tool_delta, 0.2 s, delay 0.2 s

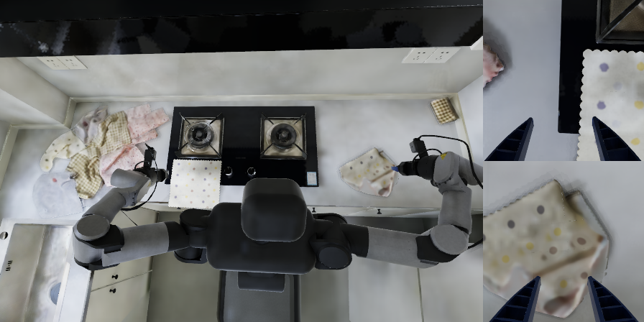R 598 1064 269, -9 96 28, 100 8 5, 44. L -453 1091 275, -2 93 37, 100 2 2, 55. Camera 1196, -7 96 28, 100 7 0

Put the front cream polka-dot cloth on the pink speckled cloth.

R500500500500500500501 L479520532498497505501
